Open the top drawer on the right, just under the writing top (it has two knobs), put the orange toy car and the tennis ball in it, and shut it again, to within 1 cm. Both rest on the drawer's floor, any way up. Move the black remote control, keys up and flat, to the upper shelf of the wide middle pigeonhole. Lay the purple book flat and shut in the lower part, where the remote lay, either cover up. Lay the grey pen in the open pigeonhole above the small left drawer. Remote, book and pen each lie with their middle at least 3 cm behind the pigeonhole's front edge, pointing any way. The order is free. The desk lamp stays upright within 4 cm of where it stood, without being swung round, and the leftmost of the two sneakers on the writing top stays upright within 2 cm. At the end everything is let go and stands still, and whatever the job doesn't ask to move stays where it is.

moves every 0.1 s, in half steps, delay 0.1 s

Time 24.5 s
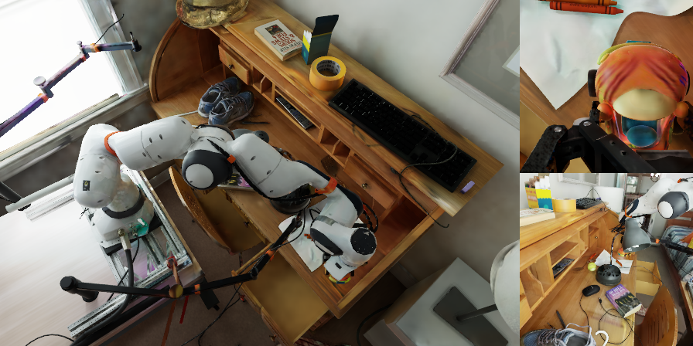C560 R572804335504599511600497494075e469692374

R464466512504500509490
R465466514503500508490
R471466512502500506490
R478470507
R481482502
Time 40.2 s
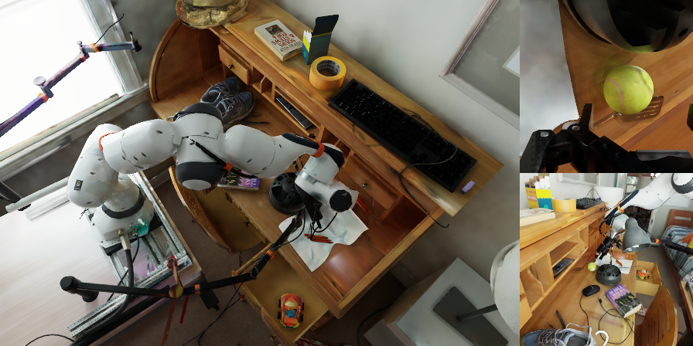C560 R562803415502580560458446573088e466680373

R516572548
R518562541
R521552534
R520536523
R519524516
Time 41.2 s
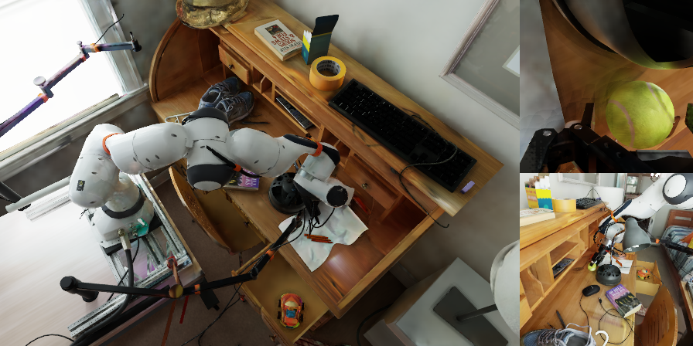C560 R564814422502580559457447573075e469689377

R506508508500504503460
R504504505498502501460
R501504502498500501460
R499504498498500501460
R496504498498498501460
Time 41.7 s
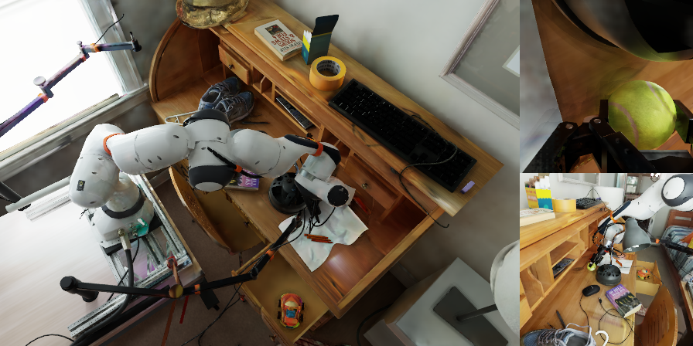C560 R565814424503580560459446574062e469690377

R496504498
R496504498
R496504498
R496504498
R503480468
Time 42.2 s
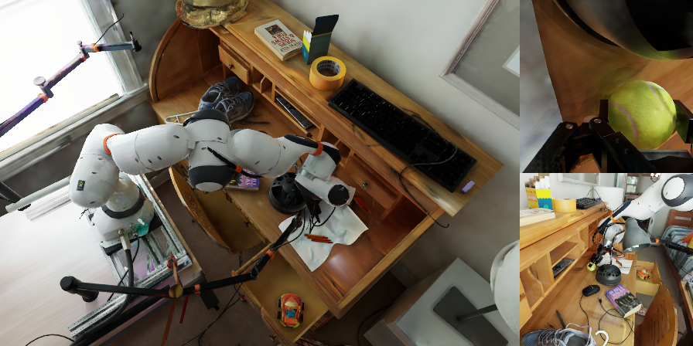C560 R565814424502580559459447574062e469690377

R513454438499500506490
R520430410500502507490
R523408395503502510490
R514416422503500508490
R504434455504500505490
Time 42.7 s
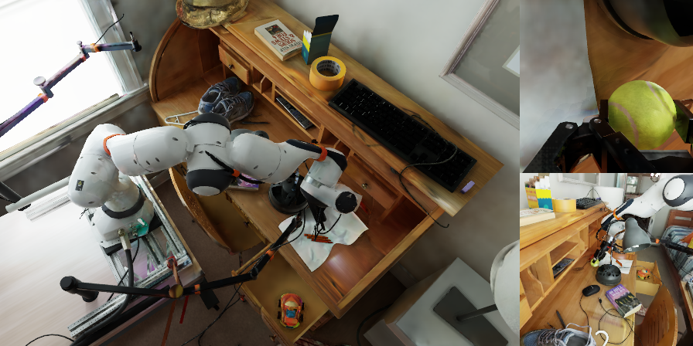C560 R569808410501581558461447575062e469690373

R494456485
R487470502
R486472505
R485472504
R488474501
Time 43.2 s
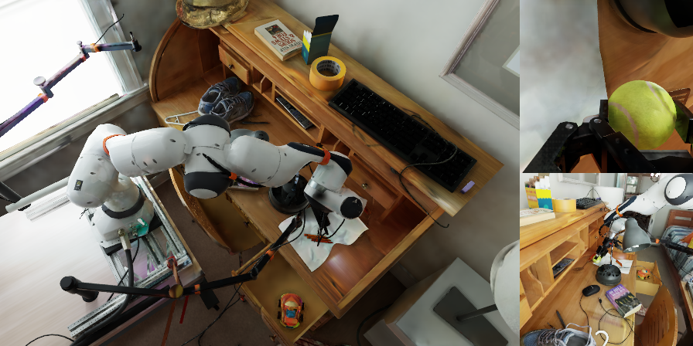C560 R570805409501581559461446574062e468688371

R490478497
R491486494
R492494496
R494500499
R498504501
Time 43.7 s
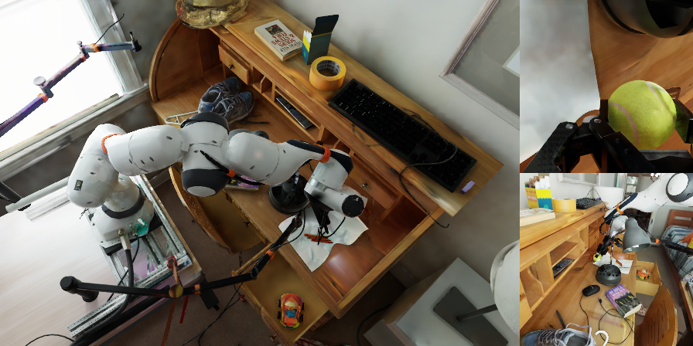C560 R568802408499581559461445574062e467686371

R501504502
R504502502
R506500501
R507500502
R507500502
R507500502
R506500501
R506502501
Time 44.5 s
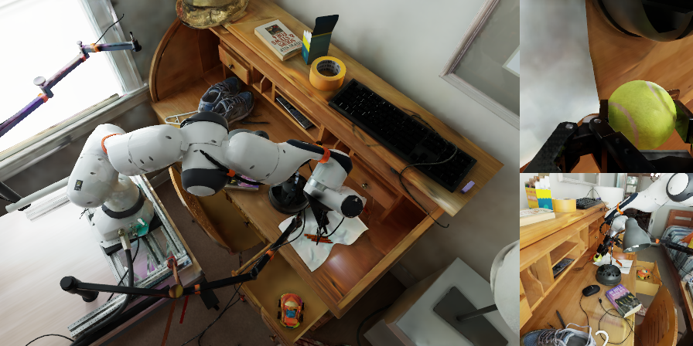C560 R568802409499580559462445574062e467685371

R506502501
R503500470498500507490
R500498440495500514490
R495498414494502522490
R496502428494502519490
R494508425494502519490
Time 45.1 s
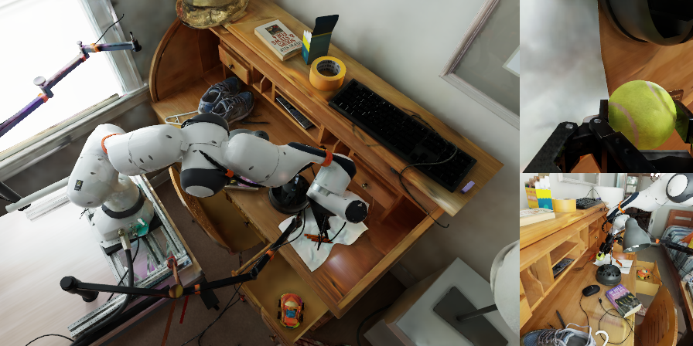C560 R568800400495581558466444576062e467686370

R490512420494502522490
R486514408492502526490
R492514426494502522490
R485514424496504521490
R476514421496506521490
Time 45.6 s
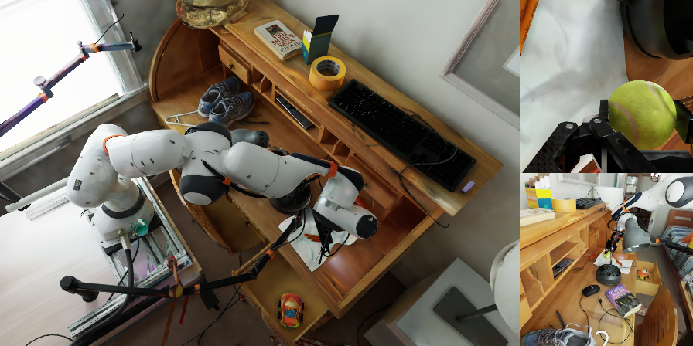C560 R566799387488582556473443578062e468689366

R464514409495508524490
R470512427494506519490
R463512428494508519490
R455512426494510519490
R444512419494512522490
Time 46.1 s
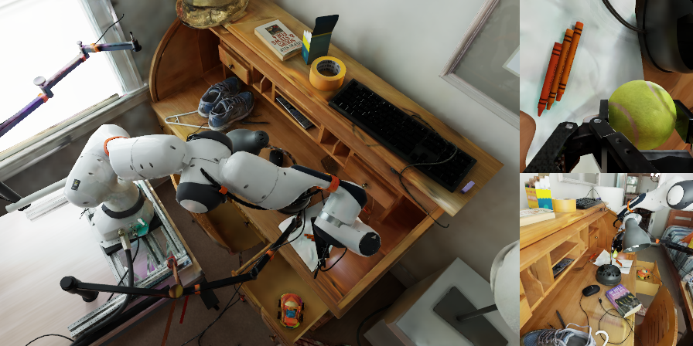C560 R561800374483582555483442580062e467691361

R450510437496510518490
R442506436497510520490
R431502434497512520490
R420498427496512521490
R432494443498510517490
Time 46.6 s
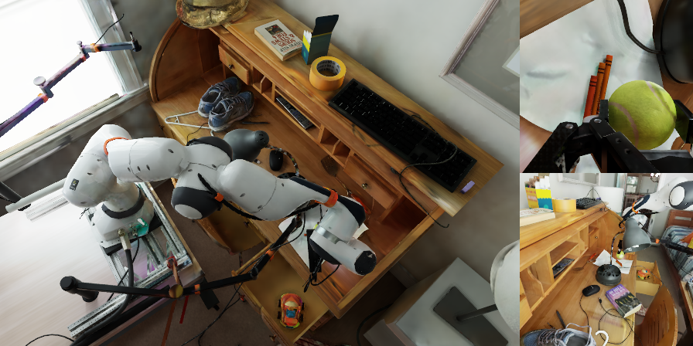C560 R554802361481581556494442582062e466689357

R428492444498510517490
R421492444497512520490
R410494437497514520490
R424494452498510517490
R423498450498512517490
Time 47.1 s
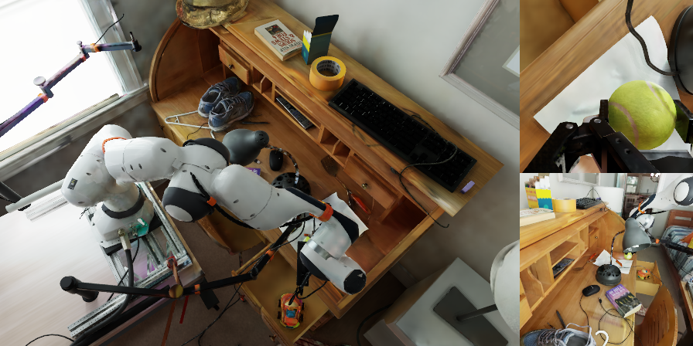C560 R544802350480580556504443582062e464685353

R420502450498512517490
R414506442499514518490
R430506457499512516490
R430514457498512514490
R429524458498512514490
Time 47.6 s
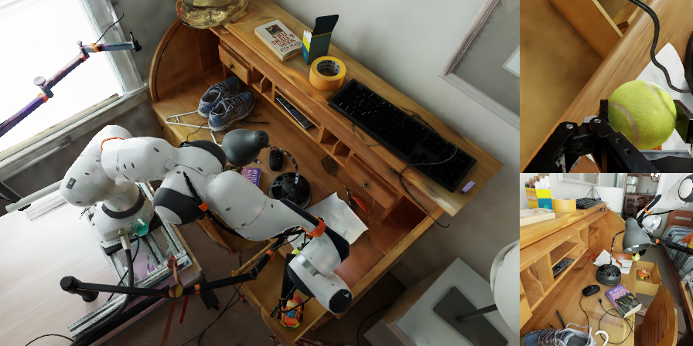C560 R534803340480579557514444582062e461682349

R424534452496514515490
R440528463497512512490
R448542467496510511490
R453558470494510509490
R450576470493510508490
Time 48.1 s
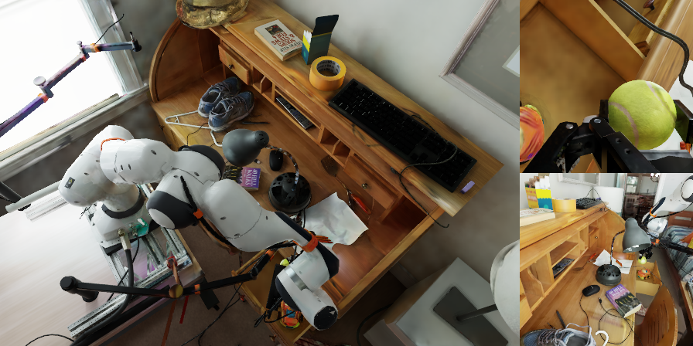C560 R524808332479579558523446581062e460682346

R460566477495508506490
R467578482496506505490
R474588489495504504490
R478602491494504502490
R484584495
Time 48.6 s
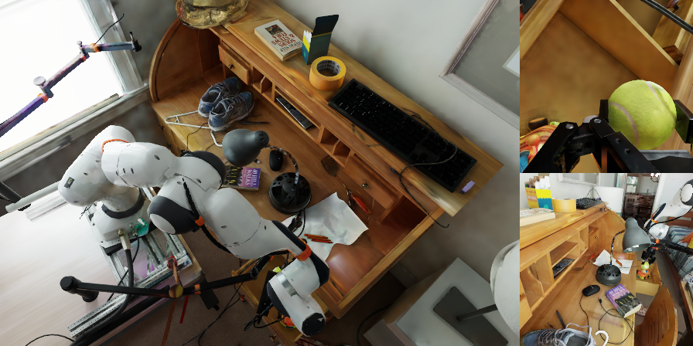C560 R518821328479580556528450582062e460686344

R487588500
R494592502498502497490
R500598503
R501584504
R502580506
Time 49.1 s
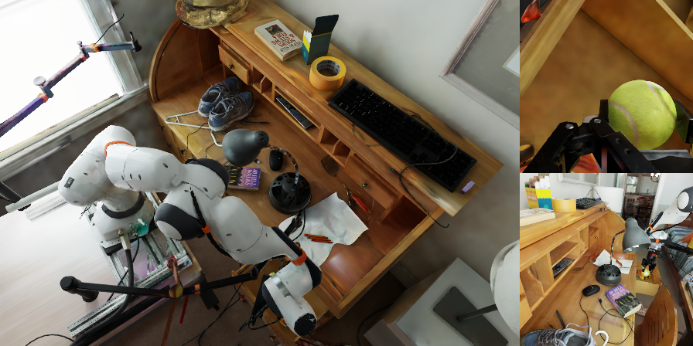C560 R515835328479582553530454583062e462693343

R505572504501500494490
R508566504
R506558505
R506552505
R506546505504500495490
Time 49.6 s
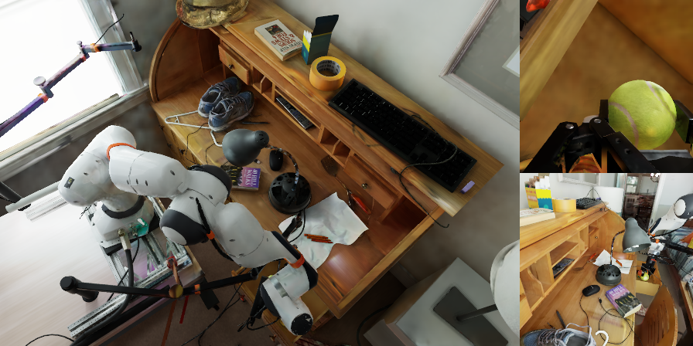C560 R514843327479583552530455584062e463700343

R506542505504500495490
R508540507504500495490
R508540507504500495490
R508540507504500495490
R506534508504500495490
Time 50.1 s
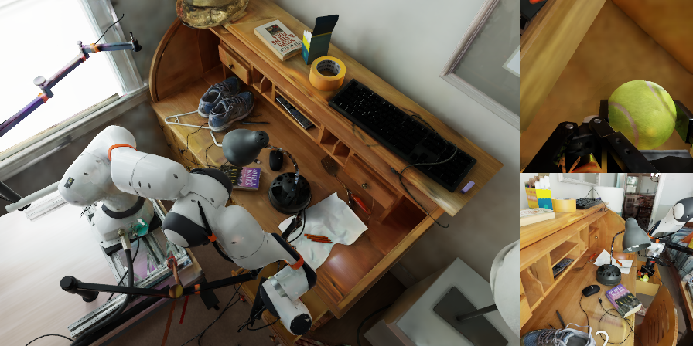C560 R514847327479583551530456585062e463703343

R506528508504500495490
R506522508504500495490
R508520507505500494490
R508518507505500494490
R506518508505500494490
